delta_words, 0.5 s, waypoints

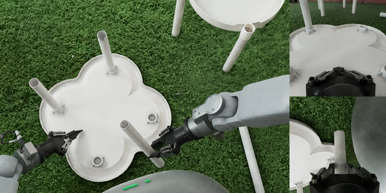R 18 1106 175, -67 69 -26, 3 -33 -94, 28. L -230 1226 271, 66 53 54, 63 1 -78, 0. Camera 1248, 0 95 31, 100 0 0

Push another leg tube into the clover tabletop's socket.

R left 70 up 11 near 5 tipaway 4 ccw 9 tipleft 10 close 28 L right 0
